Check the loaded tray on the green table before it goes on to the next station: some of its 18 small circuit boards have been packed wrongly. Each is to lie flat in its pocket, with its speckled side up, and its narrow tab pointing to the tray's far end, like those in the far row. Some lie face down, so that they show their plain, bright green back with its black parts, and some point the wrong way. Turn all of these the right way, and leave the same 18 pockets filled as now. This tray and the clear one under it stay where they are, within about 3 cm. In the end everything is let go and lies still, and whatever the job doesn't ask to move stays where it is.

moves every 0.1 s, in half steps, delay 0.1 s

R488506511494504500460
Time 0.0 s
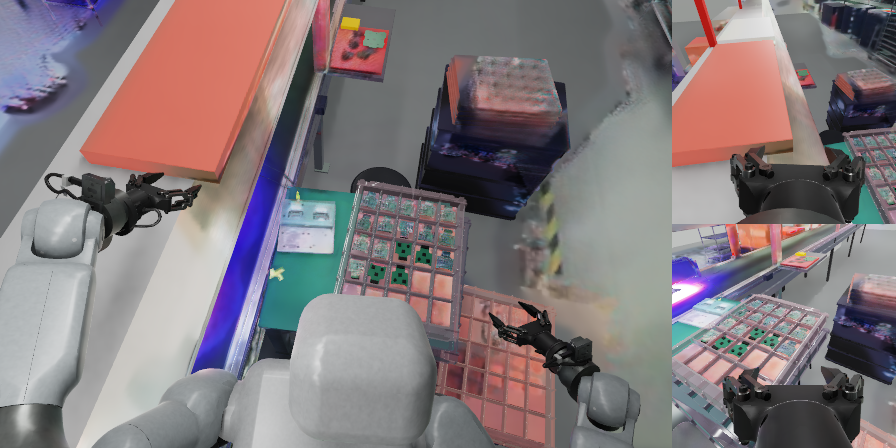C561 R612751331472558577594500535090e601715188 L421674374525557578595503468090e418623230

R476510521489508501460
R439516550482512499464e555434531
R417524571477516498484e589362559
R389546575470514497494
R385554574467514497500
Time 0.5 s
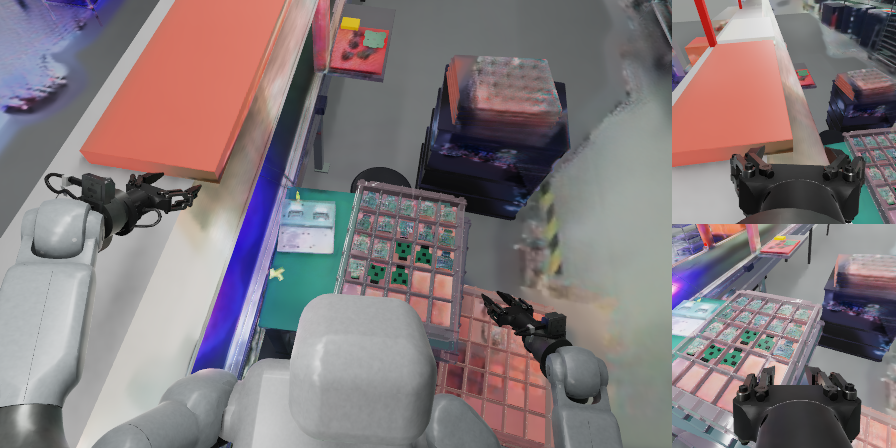C561 R604754343483566573598504519045e611703197 L421674374525557578595503468090e418623230

R376554580467516497500e635450711
R370554584469516496500e629506763
R361554590469518496500e603560809
R349556595467522497500e562598848
R354548592467522497500e513602849
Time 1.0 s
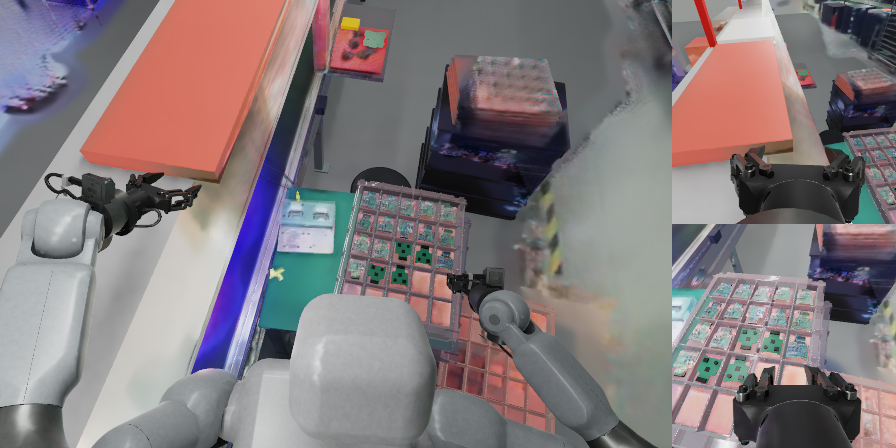C561 R586763360498580560600503498044e634696239 L421674374525557578595503468090e418623230

R355544585469522496500e466588829
R378534563474514498500e449554740
R410518543484506499500
R460504523
R483500506
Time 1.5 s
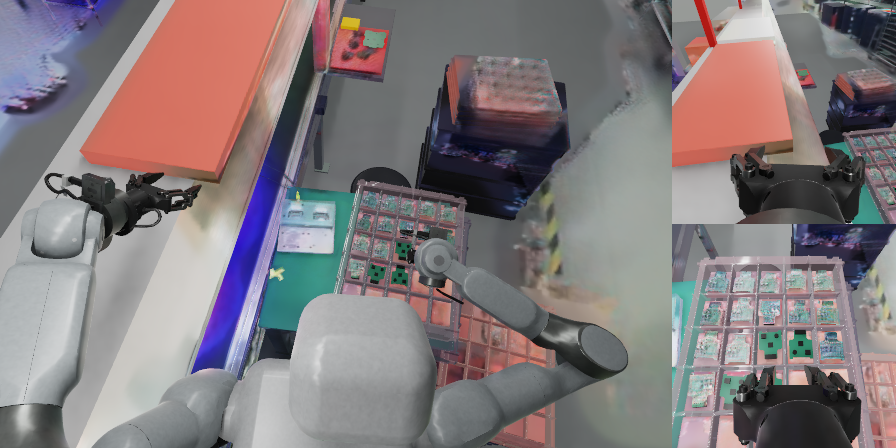C561 R565770374509590543598499482044e631709291 L421674374525557578595503468090e418623231

hold
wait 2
R495506506497498500500 L523500502502512504484
R494510513494498500500 L545498501502526507484
R489520527490498502500 L595502502503544511488
R483528536487498502500e481474545 L633504505505556515500
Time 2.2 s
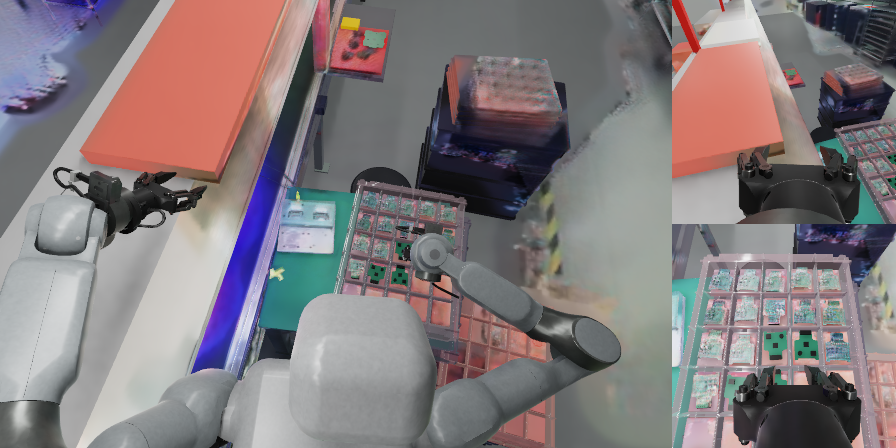C561 R563772376508591540598499483044e629709296 L428674373532558575590507456076e416623233

R481536539486498504500e477468549 L657516502504562517500
R486536542487498502500 L660524502505562518500
R489544536487498502500 L661538501505560518500
R486552528486498501500e474486541 L658548498504560517500e492482601
R489554515485498502500e479480535 L653564495504562517500e499484615
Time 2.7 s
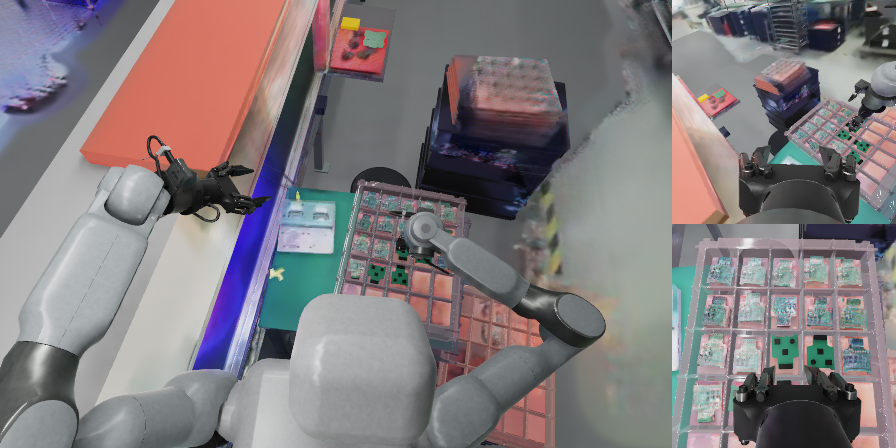C561 R560782385505595530599499485044e624706306 L466680374558562553553522418074e412620250

R496546513487496502500 L647572496505562515500
R500530508492498500500 L640588495504562517500
R499522501493500502500 L633598494502562518500
R499512499e495478509 L613596492502560518500
R501506499e497472506 L596590493502558515500e538522631
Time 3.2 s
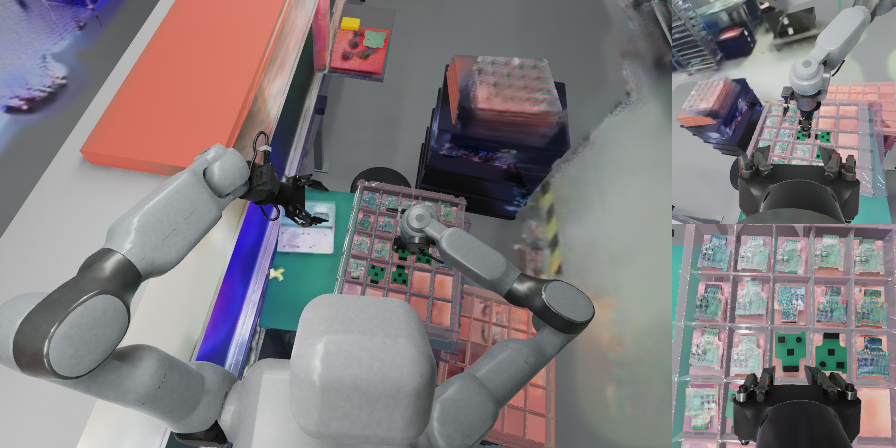C561 R558790386503598521599500486044e621705311 L500701372568571520497530405074e418617280

R503498503 L564562498502540510500e515528600
L541538499500526506500
L518514501503514503500
Re497490503 L507506501
Re497490503
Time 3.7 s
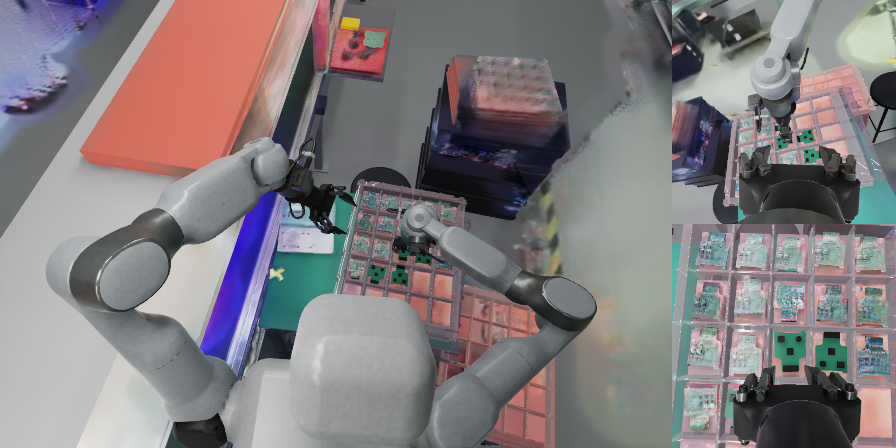C561 R559791386503598521599500486044e621701311 L512713372566575503469530410074e424621299

hold
hold
hold
R501514499
R503528497
R504536496
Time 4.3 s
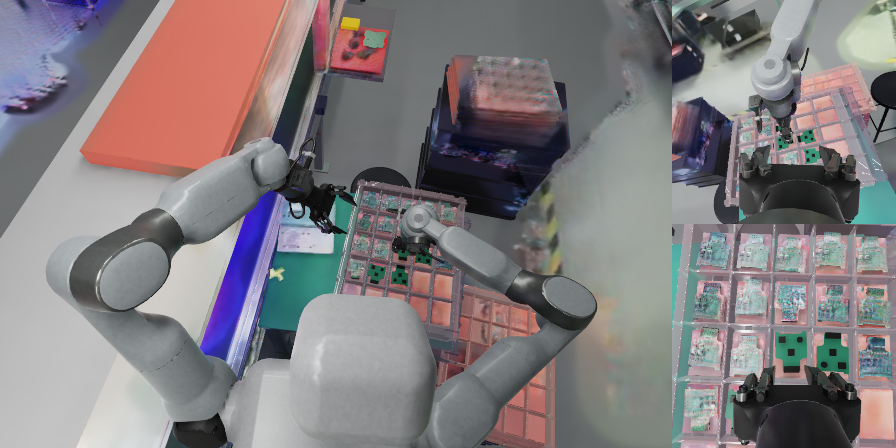C561 R558792387503598521599500486044e621701311 L512713372566575503469531410074e424621299

R503536497
R501528499e493496507
R500522497e493492507
R503508500500500497460
R501502501500500497460
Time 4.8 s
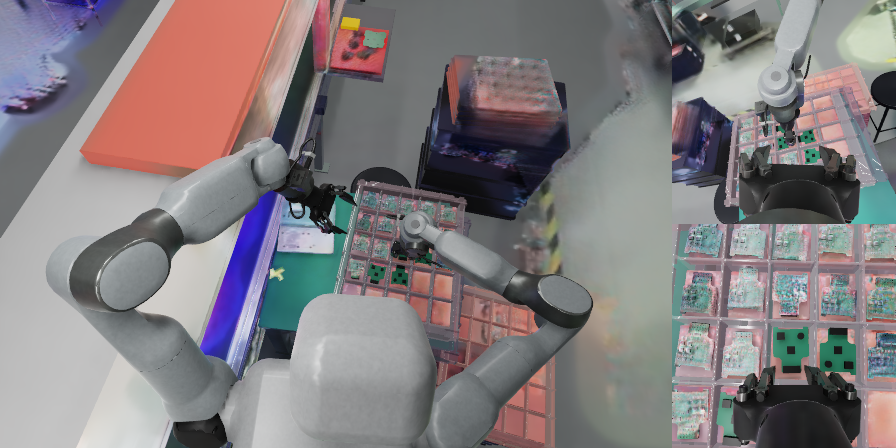C561 R559799386503598521599500486038e620701312 L512713372566575503469531410074e424621299

R501500501501500499468
R501500501500500500473
R501500499500500500473
R501500499500500500473
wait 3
R500486500 L503502500
R500472500 L506504500
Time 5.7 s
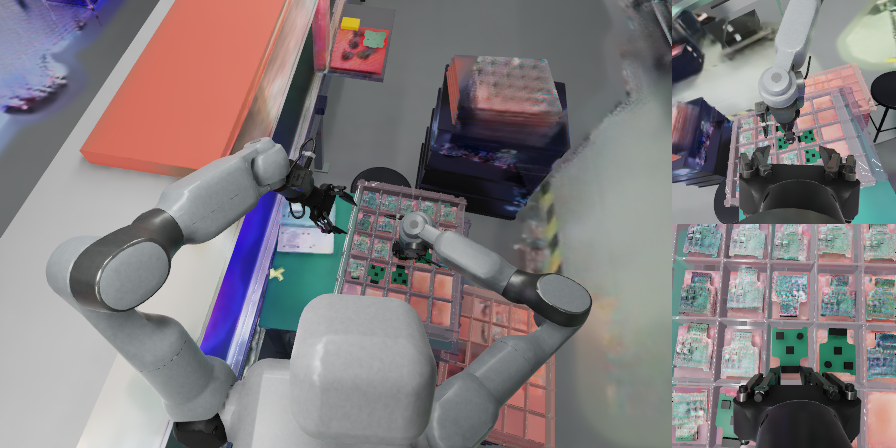C561 R559798386504598521599499486028e620701312 L512713372566575503469531410074e424621299

R499456501 L511512499
R499448501 L516518501e483516525
R493432499510484507490 L517522499e479520529
R487420496520468513490 L520518499
R488414489538446518490e569486379 L520520499
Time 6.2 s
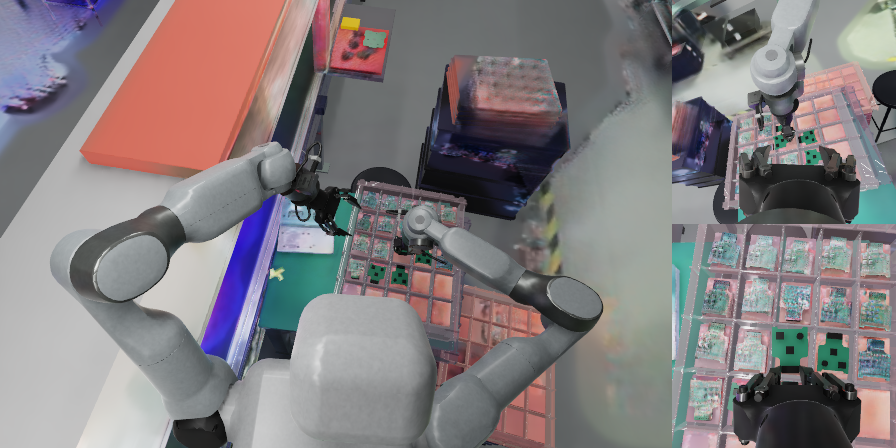C561 R557786386499597525600502495028e623697307 L515717372566575503469531410074e422623303

R487414485549430523490e572446344 L518522501
R491420471553428521490 L518522501e490516526
R490412469560422520490e551498322 L518520501e486520528
R478408459562416518490e540542325 L520518499
R471408452566412517490e526560346 L520520499
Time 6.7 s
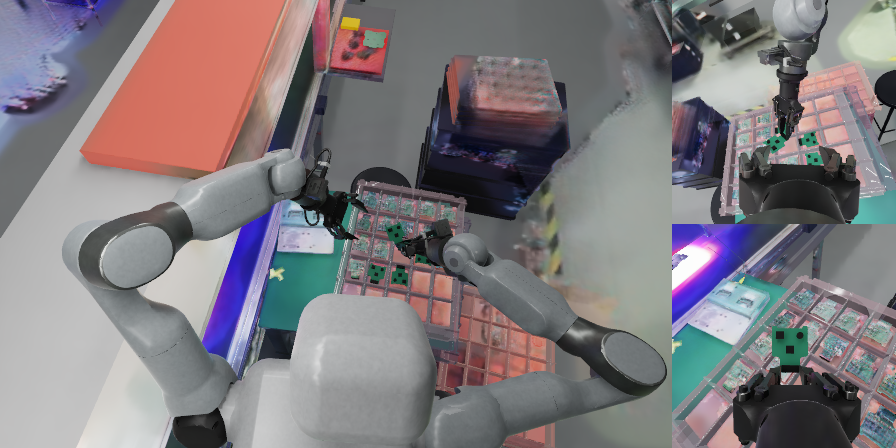C561 R551767385463578550586508551028e635692278 L520722372566575503469531410074e422626308

R469412445564416512490e514558375 L517522499
R472420442561420510490e507544409 L517522499e493518526
R481436456551438506490e502522450 L517520499e487522526
R489454476540456504490 L517516499
R485468489527472503490 L511510499
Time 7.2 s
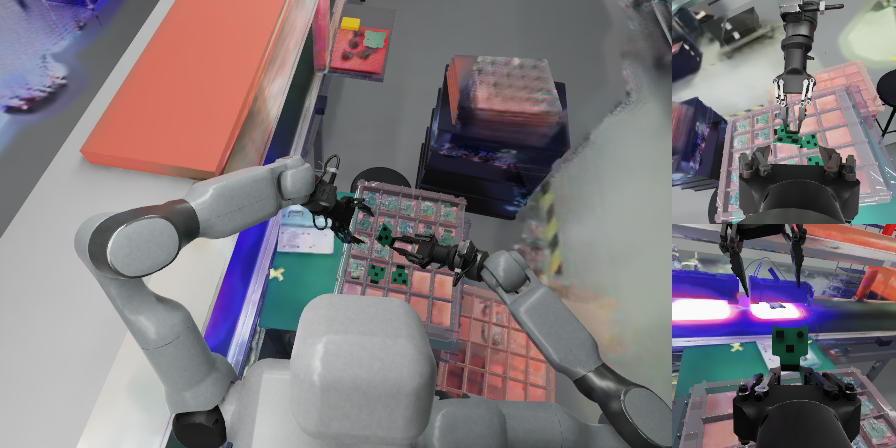C561 R541747375424547545540478589028e638700258 L524727372566575503469531410074e422629313

R493482499517484502490 L506506500
R493494499507492501490 Le489510509
Le488510508
hold
hold
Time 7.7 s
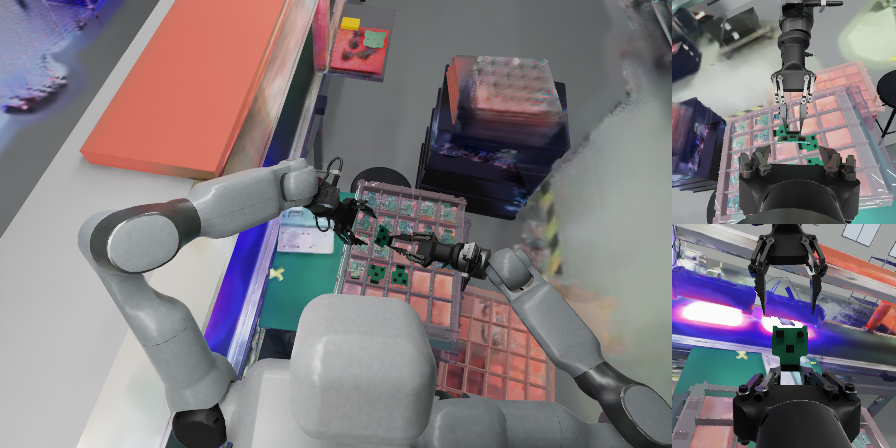C561 R539743375419541542530468590028e638700258 L526729372566575503469531410074e422631315

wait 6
L506506503
L511512502
L524528500
L534536498e513524536
L532536497497500500494e507528536
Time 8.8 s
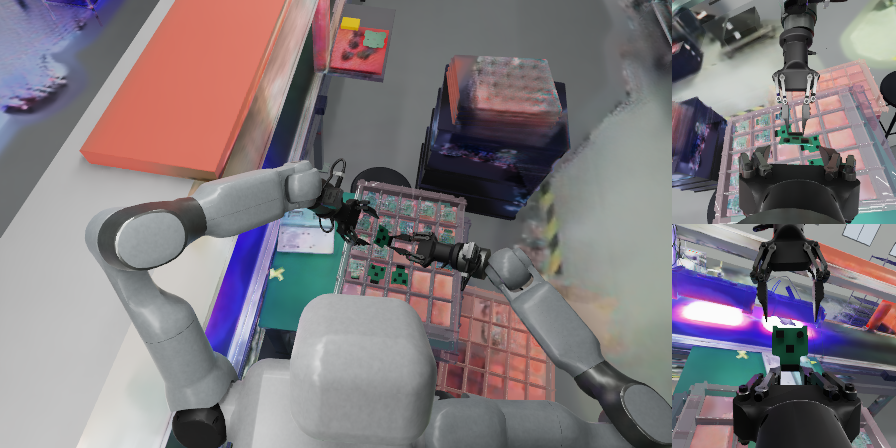C561 R539743375419541541530469590028e638700259 L528732373566575504470531410074e424632317

L527526497499500499494
L516514501500500500460
L508508497500502500460
L504502498500502500460e488514511
L503502497500502500460e488514511
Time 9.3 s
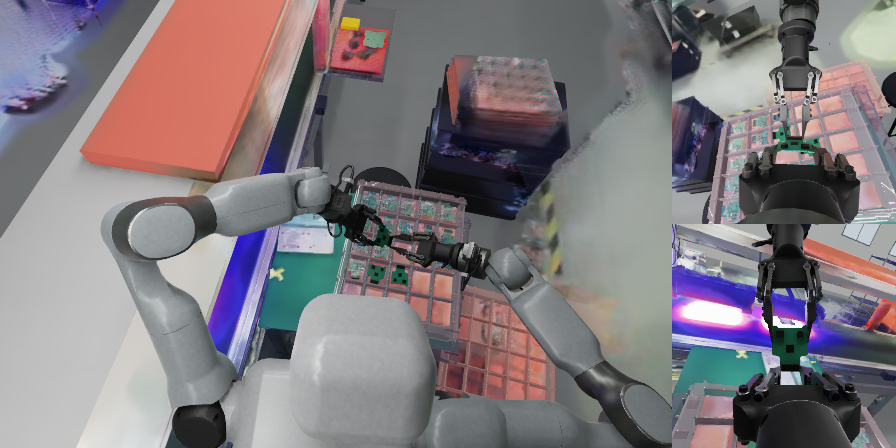C561 R539743375419541542530468590028e638700259 L533737373566575503470530410053e425636322

L503500497500500500460
L503500497500500500460
hold
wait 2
R500498500500500500537
R500498500500500500537
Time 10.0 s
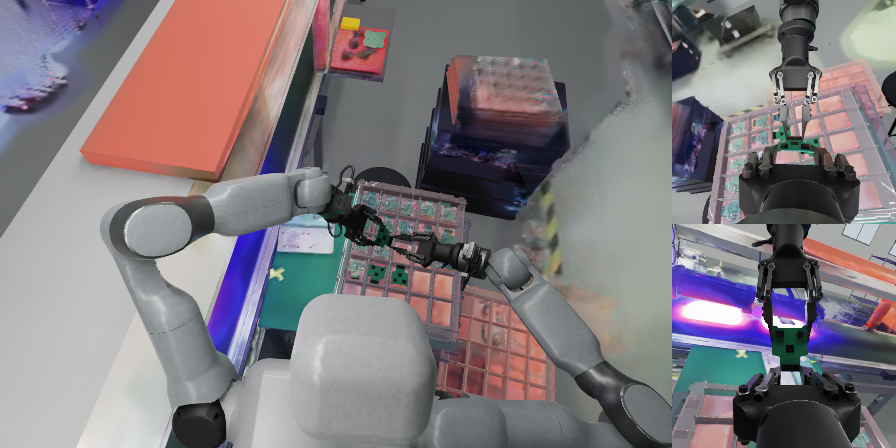C561 R539743375419541542530469590030e638700259 L533737373566575503470530410053e423637323

R500500500500500500532
R500500503500500500513 Le486514509
R500500503500500497500 L499500501513514501490e485514508
R501500501500502494500 L499500499524530500490
R501498501497504489500 L499500499547554502490
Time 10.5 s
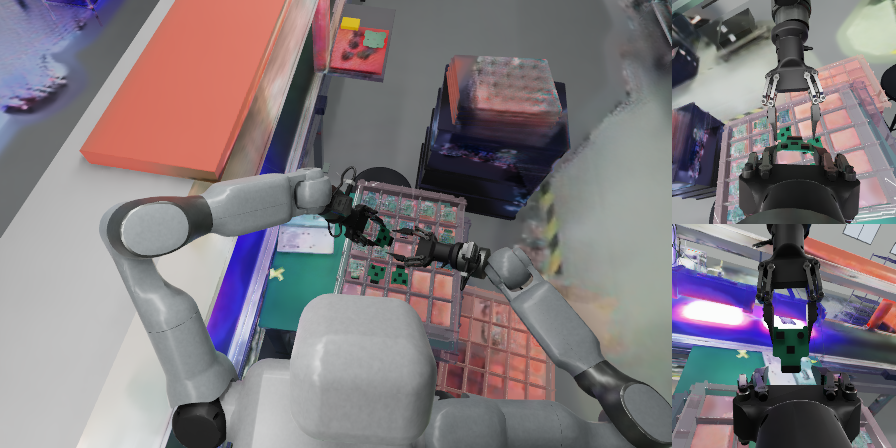C561 R539743375419542541530469590064e638700259 L533737373566575503463536415053e422638324

R497498500495506485500 L497500503564574504490
R496494502496504483500 L497502500570580504490
R493494499496504483500 L499502501571580502490
R494494500495506482500 L497502500570580504490
R493494502496504480500 L496498502571580502490e467524513
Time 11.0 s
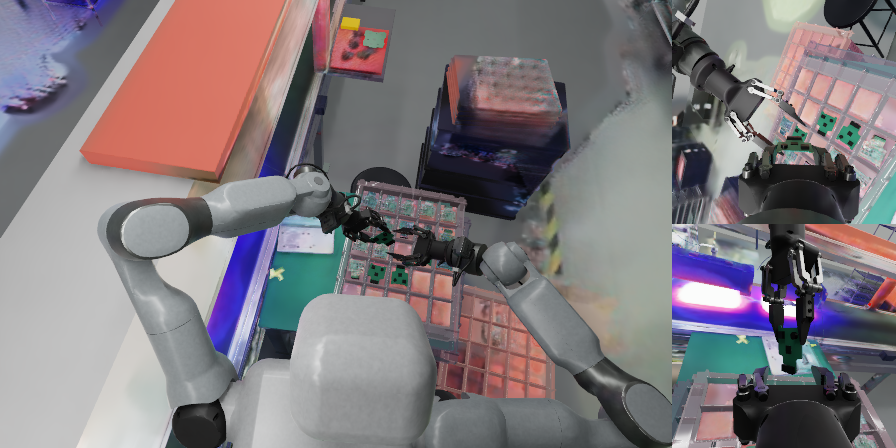C561 R539744375428555543531470590064e638699261 L533737374566575502425565490053e422638323

R493494502496504480500 L500496500571582502490e458534516
R493494502496504480500 L503498497572584501490
R493494502496504483500 L506496497575588501490
R493494502496504486500 L504498498578592500490
R494496500498502490500 L503498500581596500490
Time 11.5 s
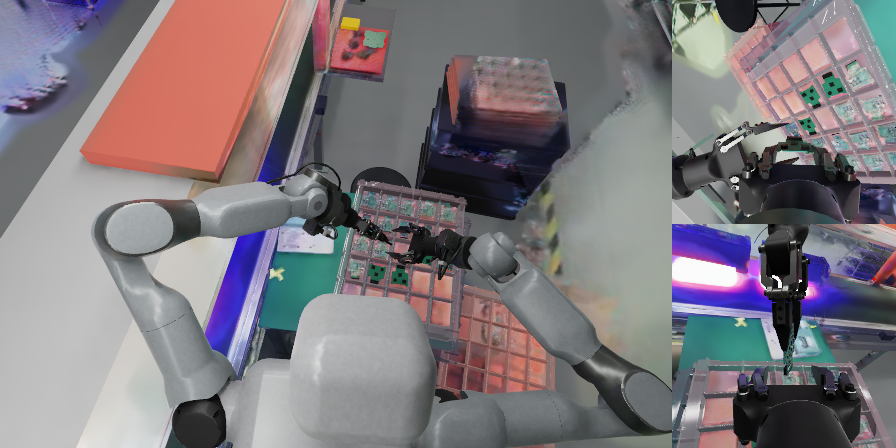C561 R539744375440568543530470590064e638695267 L533737375565576503447542574053e415643326

R494496500500500494500 L501498499584598503490e508492497
L500498500584598503490e519478491
L497500500580592505490
R501500501501500499484 L496500504552560502490
R501500501501500499484 L499496504533536500490
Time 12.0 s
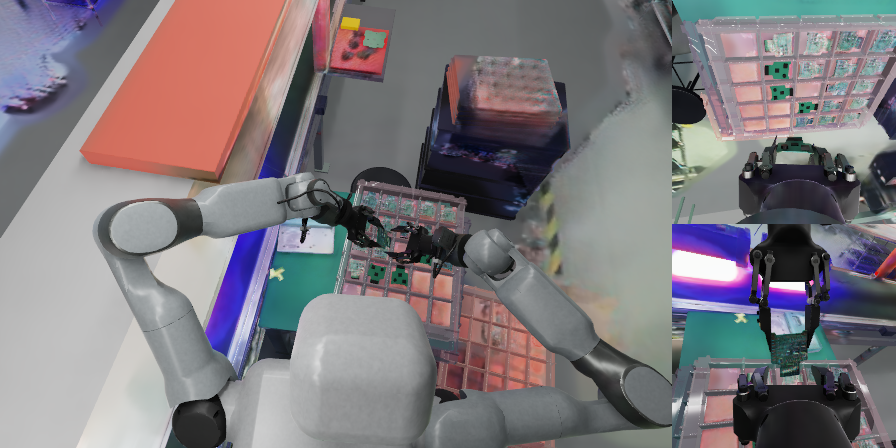C561 R538743375443570543530469590062e638693269 L534736374565576502520480596053e417643326

R501500501500500500489 L499496504516518501490
L500496503506506500490
L502496504
L502496504
L501496501
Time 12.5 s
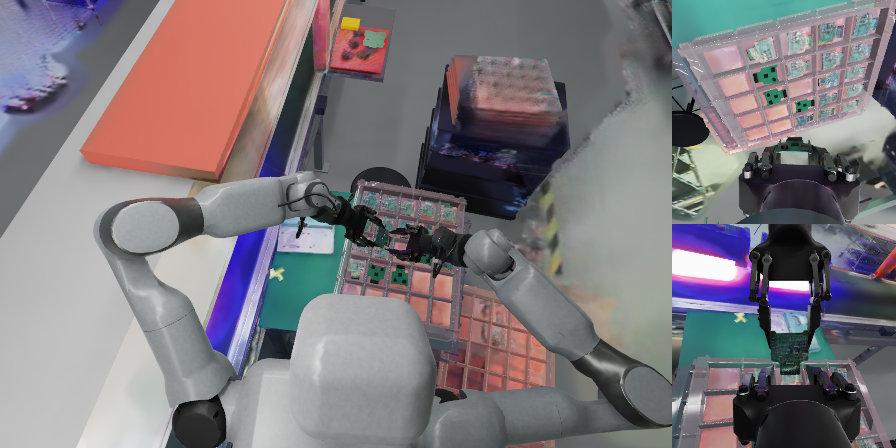C561 R538743375443570543530469590049e638693269 L534736374565576502531471590053e417642326

hold
hold
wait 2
R500502500500500500460
R500504500500500500460
R500504500500500500463
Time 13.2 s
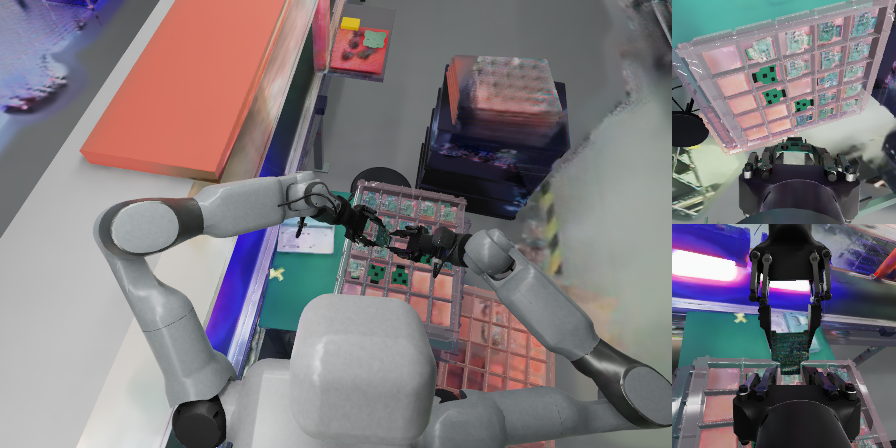C561 R538743375443570543530469590033e638693269 L534736374565576502531470590053e417642326

R500504500500500500473
R500504500499500499473
R500504500499502499473
hold
hold
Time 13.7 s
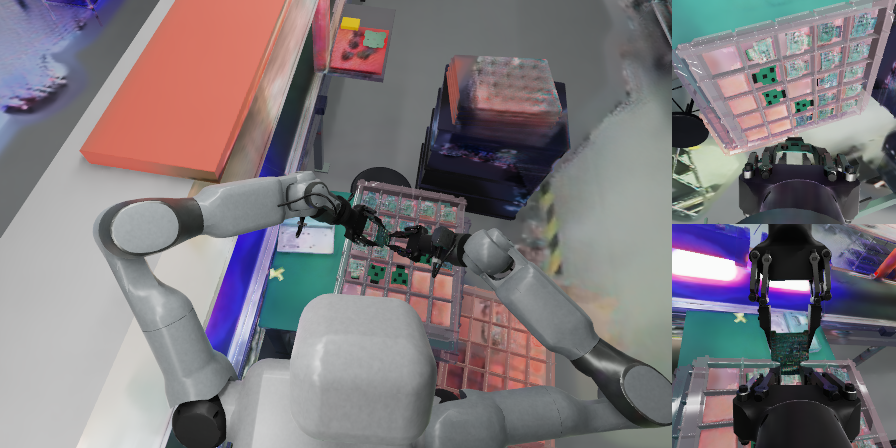C561 R538743375443570543530469590028e637693269 L534736374565576503531470590053e417642326

hold
hold
L503498500499500499522
L503498500499500499522
L500498500500500500519
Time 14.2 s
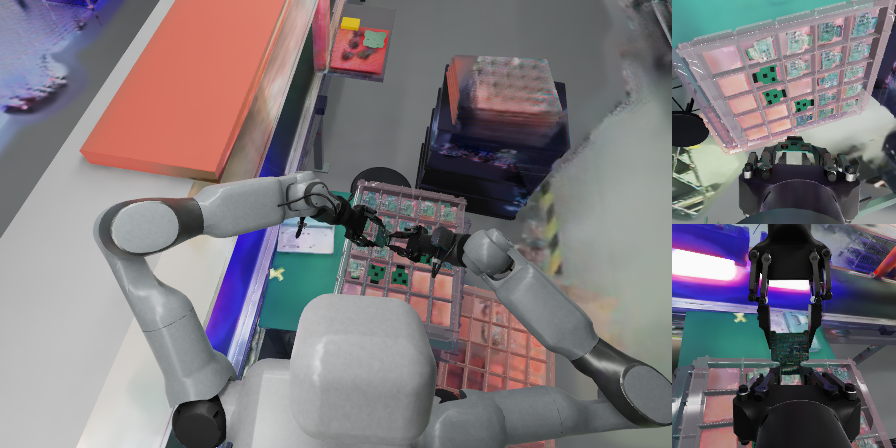C561 R538744375443570543530469590028e638693269 L534735374566575502531470590061e417642326

R499494501 L493506502500498503506
R506504503 L479490500
R514514505 L466472499
R531540517505490488490 L442438499
R542558528512478475490 L423416495
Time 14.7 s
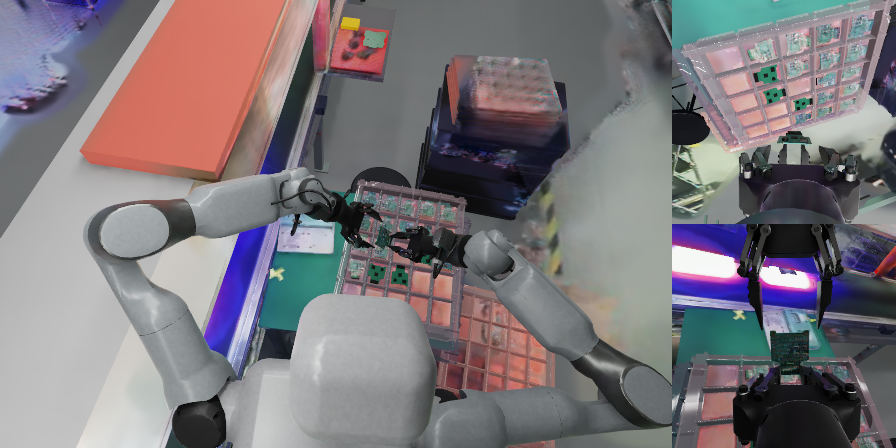C561 R540746376444571543528467590028e637693270 L530730374565576502531470590073e413641322

R543568536516462458490 L423412498
R540570539519450444490 L432424498e463472434
R536570544517444440490 L452450497e481478453
R532570545513440441490 L468468503
R530574544509438443490 L485488502
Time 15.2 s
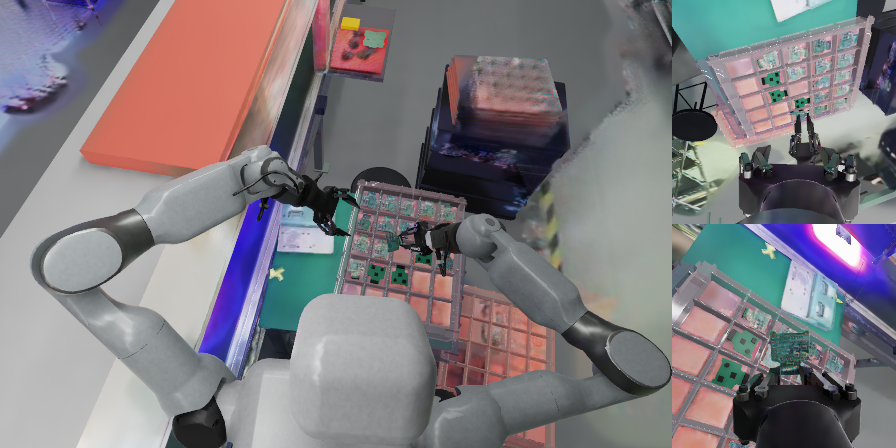C561 R550762386461585536474452584028e633686283 L515713372565576502531470590073e403636309

R530574544506436443490 L494496503
R526578540500434443490e434454605
R525578538496434445490e427462607
R518574530493432448490
R511570524491434454490
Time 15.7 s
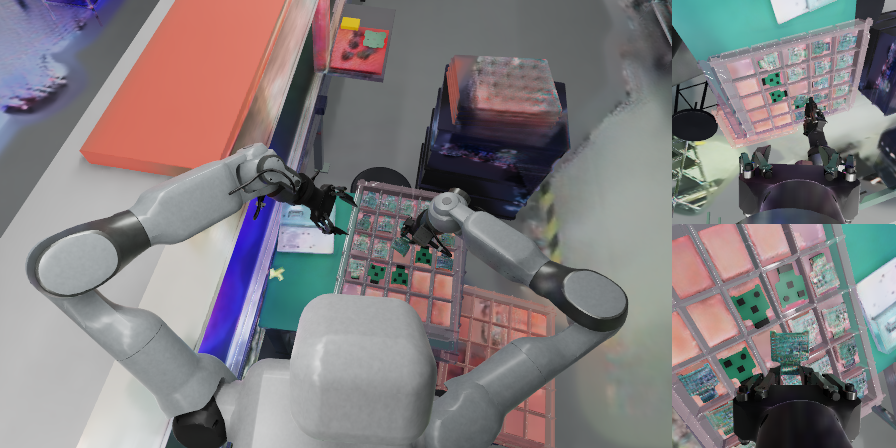C561 R558781395489597524415478547028e620677307 L513712373566576503531470590073e402635307

R503550511491452468490
R497532506493468480490
R499514501495484490490
R499506501
hold
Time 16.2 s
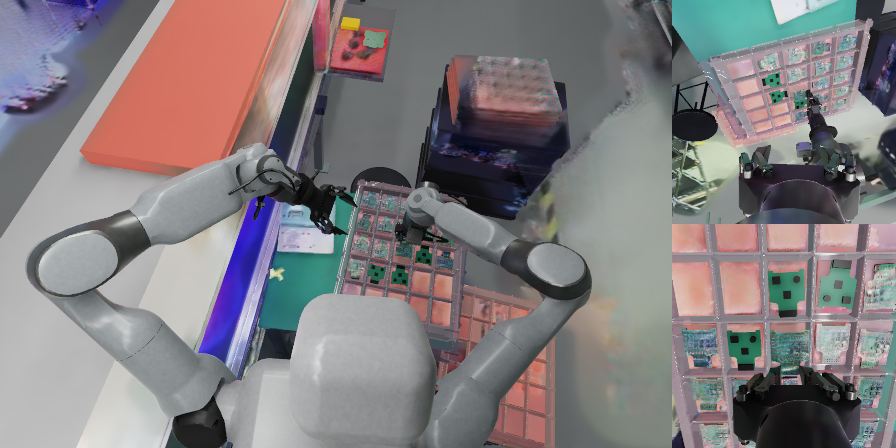C561 R559790397503599517402500518028e610676319 L513712373565576503531470590073e402635307

hold
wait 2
R503514503500502500490
R504526504500506500490
R503534503
R500534500
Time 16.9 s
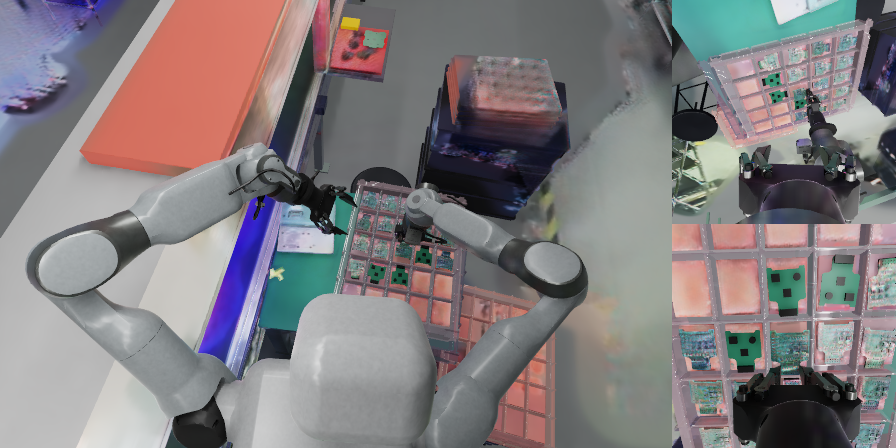C561 R559793398503599516402500520028e609677320 L513712373565576503531470590073e402635307

R500526500
R500520500
R499510501501500499516
R500504500500500500516
R500500500500498500514
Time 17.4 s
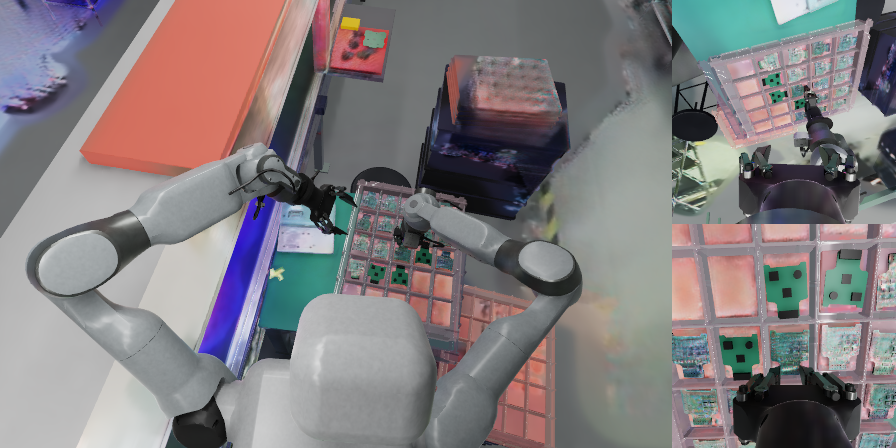C561 R559798398504599516402500521034e608679322 L513712373565576503531470590073e402635307

R500500500501498501505
hold
hold
hold
hold
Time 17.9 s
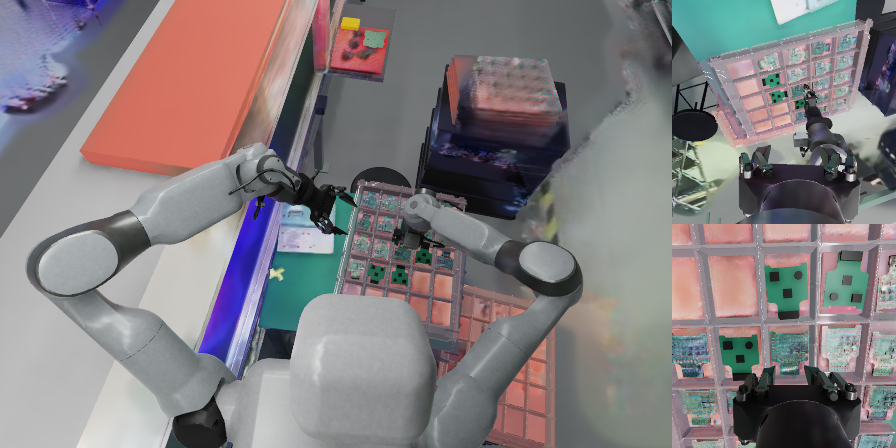C561 R559798398503599517402500520044e609679321 L513712373565576503531470590073e402635307

R500484500
R500468500
R516442501
R533426500
R569450498
R596484493
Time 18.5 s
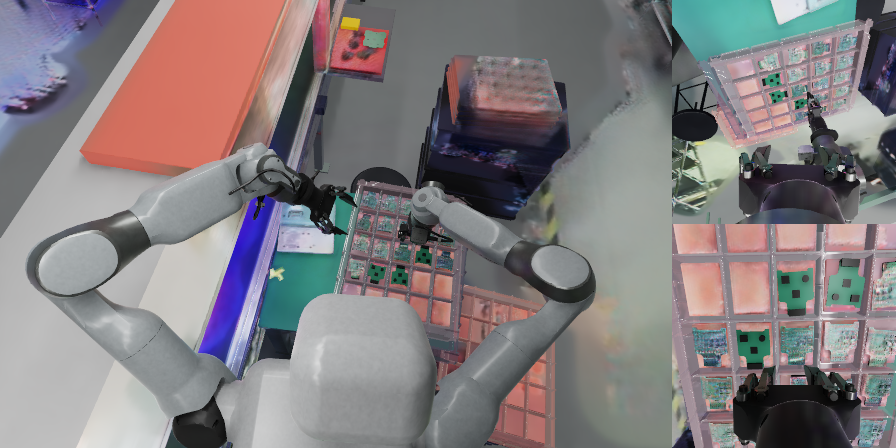C561 R564788397503599517402500519044e612676317 L513712373565576503531470590073e402635307

R580516489500500500500
R546526493
R514518496
R508508497
hold
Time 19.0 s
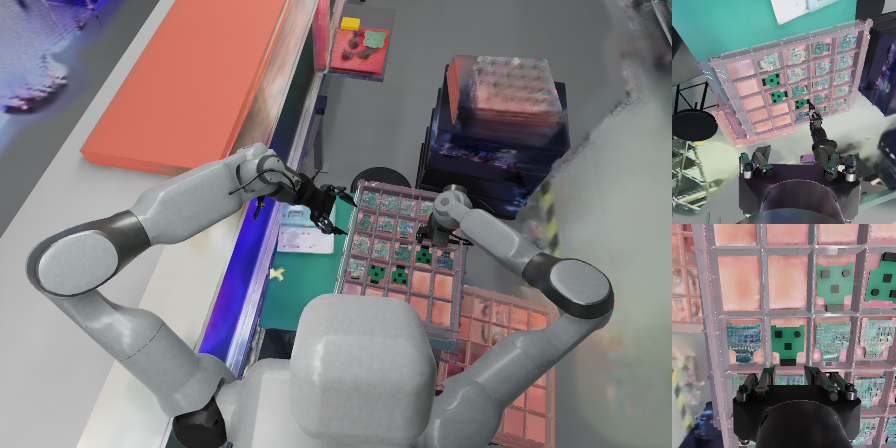C561 R576790396503598517402500518044e618678310 L513712373565576503531470590073e402635307

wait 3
R501514501
R502528504
R501536501
R499536499
R497528497
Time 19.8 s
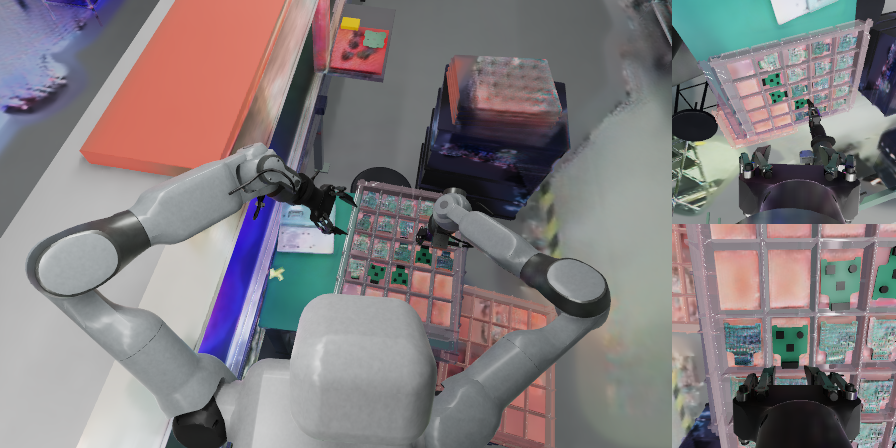C561 R577795396503598517402499519044e618679311 L513712373565576503531470590073e402635307

R499520499e488494513
R499510501500502500460e488488511
R501502501500502497460
R497498503500500500468
R496498502500498500473
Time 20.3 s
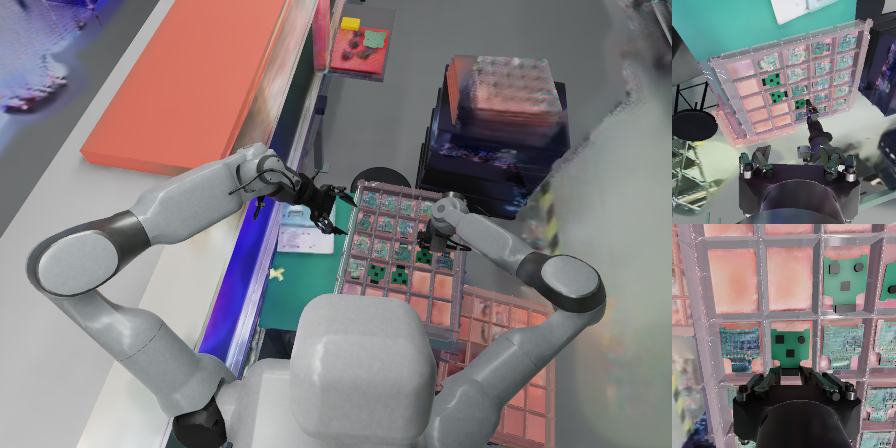C561 R577799396503599517402500520028e616679313 L513712373565576503531470590073e402635307

R497498500500500500473
R499498501500500500473
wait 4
R500486500 L503502500
R500472500 L504506498
R496454499 L511512499
R493442496 L515520498
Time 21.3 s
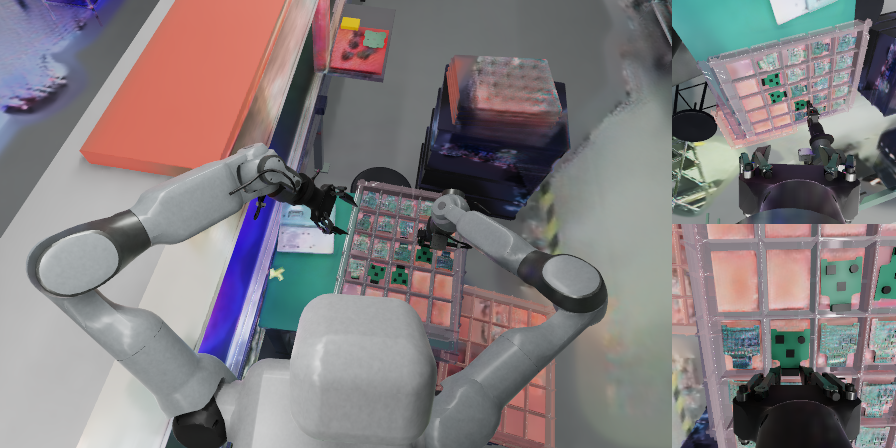C561 R577795396503599516402500519028e617677312 L514712373565576503531470590073e402635308

R478422488505514510490 L520524496
R468408482508530518490 L521522498
R456406474510550531490e540480429 L522522496
R449408470511564542490 L521522498
R446416462507566549490 L522524496
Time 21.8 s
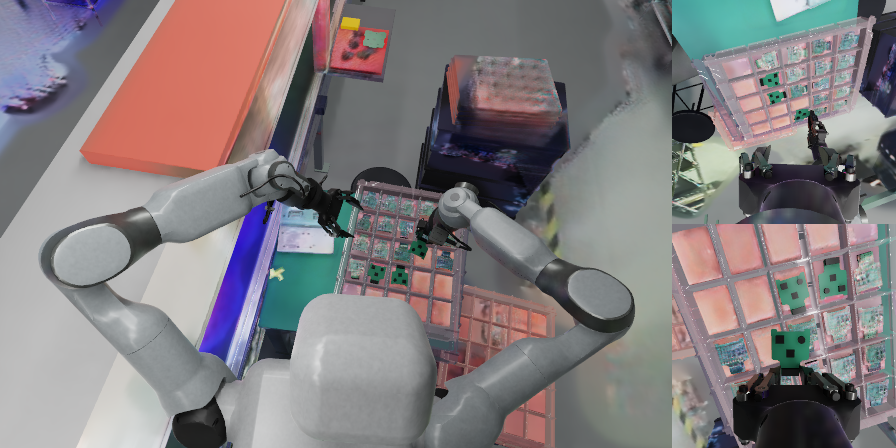C561 R569776392492597522412483545028e622673301 L518717373565576503530470590073e405636311

R441420458505566554490 L521524498
R438424455500566554490 L521522495
R434426454497562557490 L520522496e522496512
R431428457493560558490 L522522496e525496512
R430432455487560561490 L518526498
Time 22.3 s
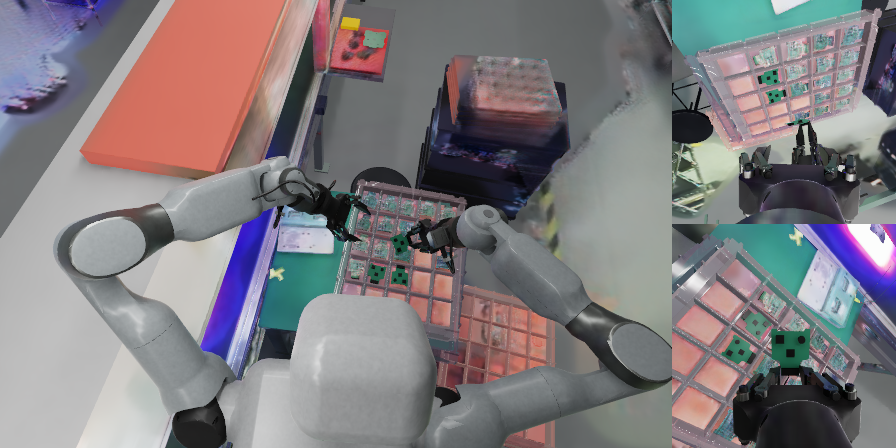C561 R553757382465587534469455584028e633680281 L523722373565576503531470590073e410636315

R437440462483554560490 L517522499
R445446466480550558490 L515520498
R464464478484538542490 L513512498
R477478484489522527490 L510508498
R491492492494510513490 L507502498
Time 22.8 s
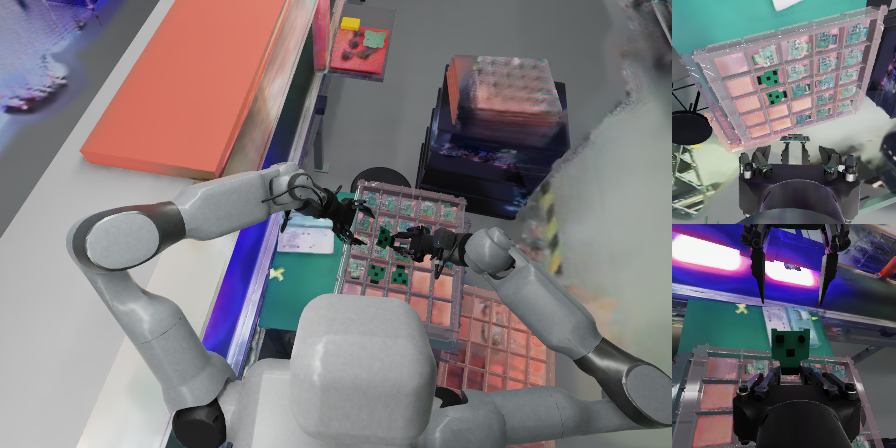C561 R540744375445572542526467591028e637690269 L526727373565576503531470590073e413636317

R498498496 L504500498
hold
hold
L510508501497502500500
L519516503496504502500
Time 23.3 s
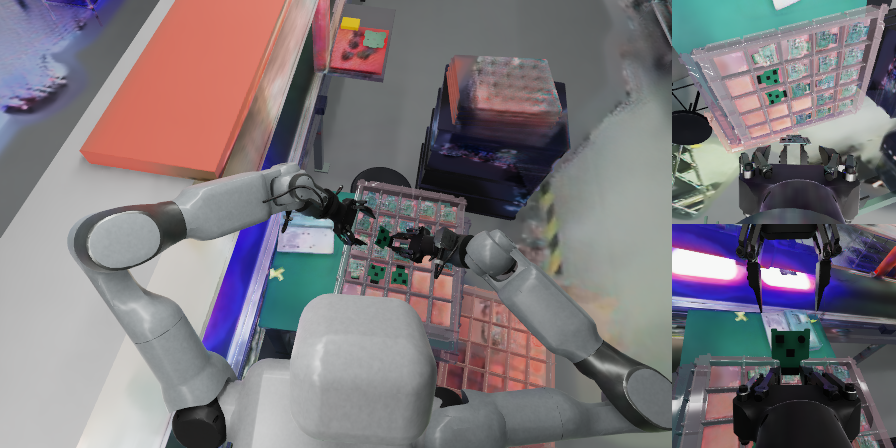C561 R539743374443570543530469590028e638691268 L527727373565576503531470590073e414637318

L527528503
L534536501
L530536497500500500494
L522528496499500499494
L513514498499502499460
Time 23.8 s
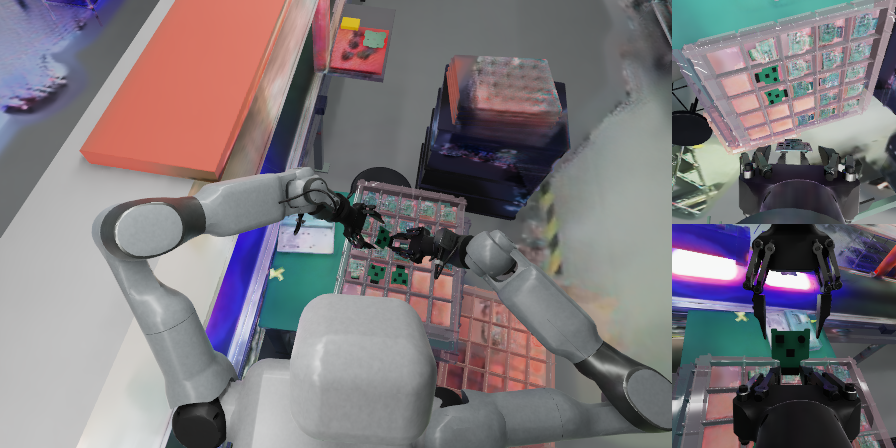C561 R539743374443570543530470590028e638691267 L533734374565576501532472590071e420639324

L507508498500502500460
L501502501500500500460
L503500500500500500460
L503500500500500500460
L500500500500500500460
